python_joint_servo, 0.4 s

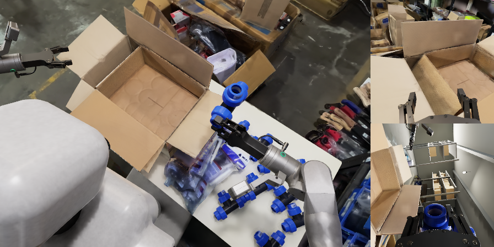R joints 73 87 -90 -108 -24 -60 -24, 328 -145 501, 10 100 0, 9 0 100, 38. L joints 46 46 -54 -95 -53 20 -67, 337 452 379, 77 -59 -26, -55 -81 21, 72. Camera 108 -176 1058, 30 18 -94, 50 -86 0
right.servo_j([1.278, 1.516, -1.578, -1.878, -0.422, -1.039, -0.422])
right.gripper.move(0.038)
left.servo_j([0.799, 0.811, -0.935, -1.665, -0.919, 0.343, -1.169])
left.gripper.move(0.072)

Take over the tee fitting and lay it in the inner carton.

right.gripper.move(0.000)
left.servo_j([0.426, 0.787, -0.533, -1.658, -1.004, 0.312, -1.096])
